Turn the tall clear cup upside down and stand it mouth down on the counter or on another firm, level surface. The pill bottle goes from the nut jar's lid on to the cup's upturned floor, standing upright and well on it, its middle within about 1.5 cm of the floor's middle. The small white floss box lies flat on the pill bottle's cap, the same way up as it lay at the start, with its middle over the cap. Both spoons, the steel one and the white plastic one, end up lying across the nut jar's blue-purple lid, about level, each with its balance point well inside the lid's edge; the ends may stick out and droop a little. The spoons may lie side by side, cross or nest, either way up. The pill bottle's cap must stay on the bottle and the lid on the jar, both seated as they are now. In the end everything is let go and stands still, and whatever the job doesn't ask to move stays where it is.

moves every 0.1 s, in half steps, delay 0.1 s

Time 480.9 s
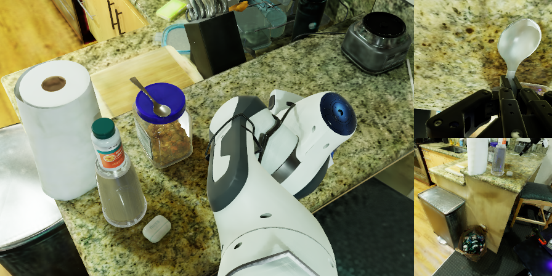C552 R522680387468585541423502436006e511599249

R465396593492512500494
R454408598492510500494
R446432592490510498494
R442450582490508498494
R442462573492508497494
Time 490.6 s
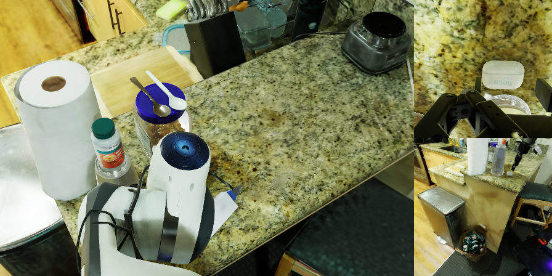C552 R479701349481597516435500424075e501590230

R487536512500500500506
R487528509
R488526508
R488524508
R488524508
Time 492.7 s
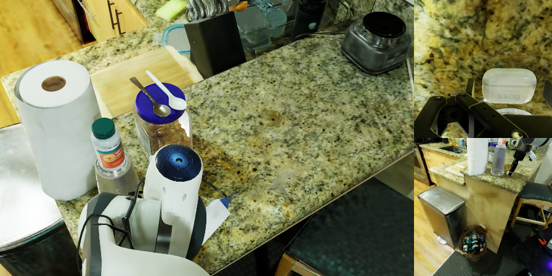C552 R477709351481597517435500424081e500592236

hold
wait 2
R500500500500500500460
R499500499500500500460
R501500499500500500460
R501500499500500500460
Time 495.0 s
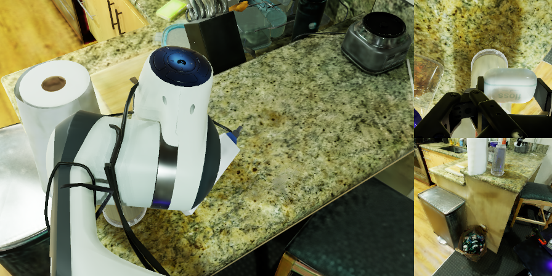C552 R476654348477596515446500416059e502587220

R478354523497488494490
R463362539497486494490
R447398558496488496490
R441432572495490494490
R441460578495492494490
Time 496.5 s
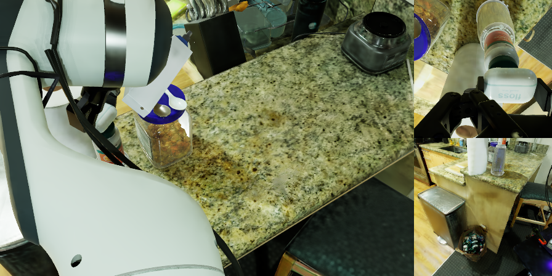C552 R457633365475596510459499409059e498596244

R503518503500506494490
R501520501502506493490
R503516503502506493490
R503512503503506494490
R503506503503506494490
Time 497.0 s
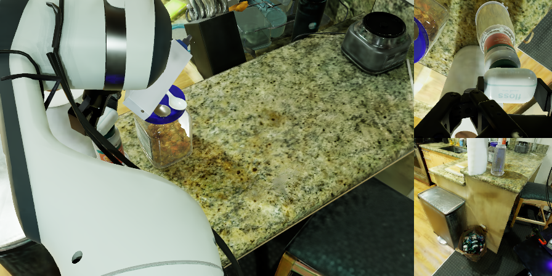C552 R457635365475596509459498409059e498596244

R503504503503506494490
R503504503503506494490
R503504503503506494490
R501504501502506496490
R500502497
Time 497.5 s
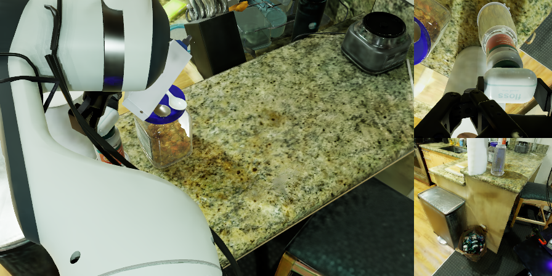C552 R457636365477597510458499409059e497596244

R502500496
R504498496
R504496496
R504496496
R503498497
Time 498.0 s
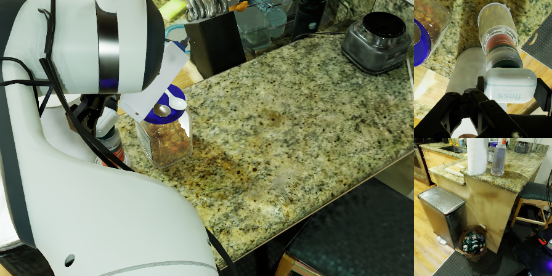C552 R457636365477597511456500410059e497596244

hold
hold
hold
hold
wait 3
R499500501500498500522
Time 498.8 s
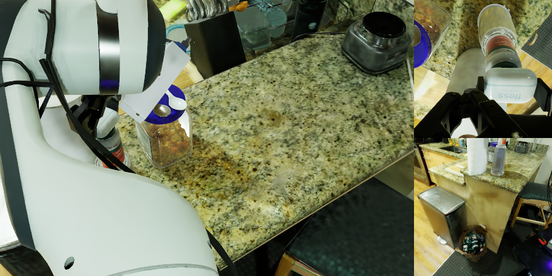C552 R458636365478597511456500410059e497596243

R500500503500498500522
R500498503500498500522
R501498501500498500515
R507476499500498500505
R512452495
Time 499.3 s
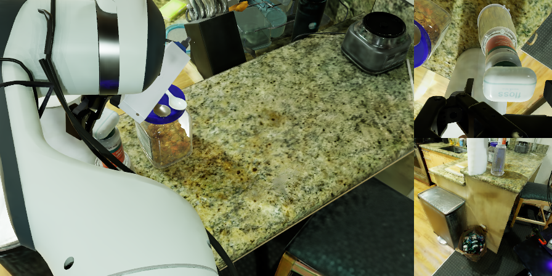C552 R458635365478597511456500410081e497596244

R520410490
R531378483
R525400489
R517438498
R508482509
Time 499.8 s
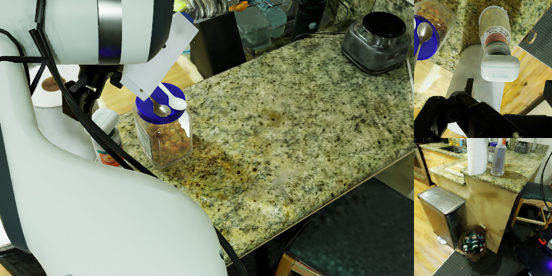C552 R461618361478597513457502410081e497596245

R504506513
R502512511
R504508507
R504500504
R503492503
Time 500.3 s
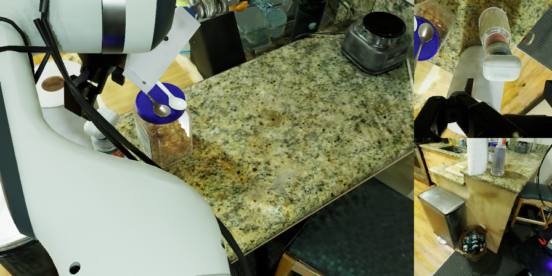C552 R461620363478597510457500410081e497598248

R501486499
R497488497
R496494496
R497500497
R497504497
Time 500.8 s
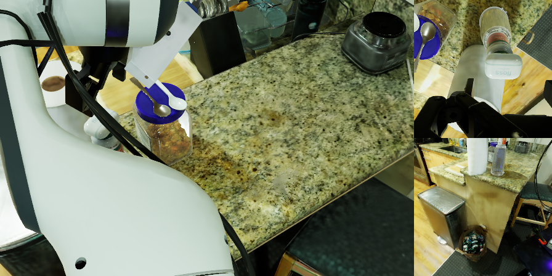C552 R461618363477597510458500409081e497599250

R500504497
R501504499
R501504499
R501504499
R501504499
R501504499
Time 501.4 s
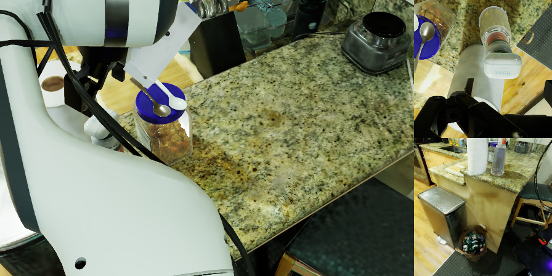C552 R461618363477597510457500410081e497599249

hold
hold
hold
hold
hold
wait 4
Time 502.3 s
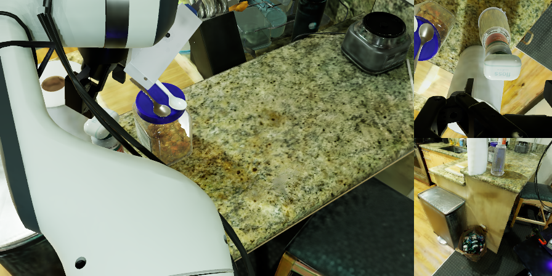C552 R462619363478597510457499410081e497599249

hold
hold
hold
hold
hold
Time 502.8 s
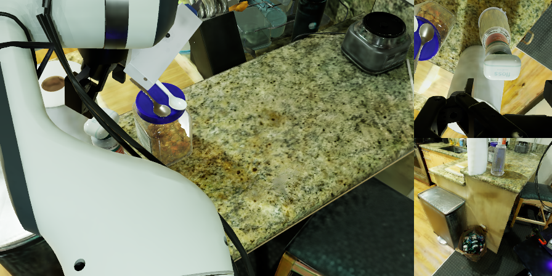C552 R462619363478597510457500410081e497599249

hold
hold
hold
hold
hold
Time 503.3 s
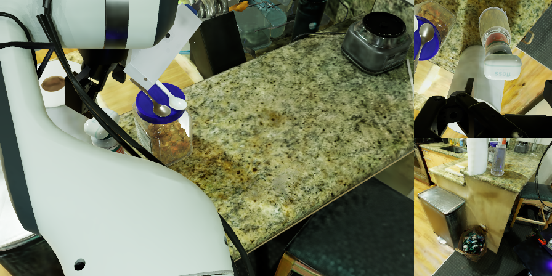C552 R462619363478597510457500410081e497599249

done
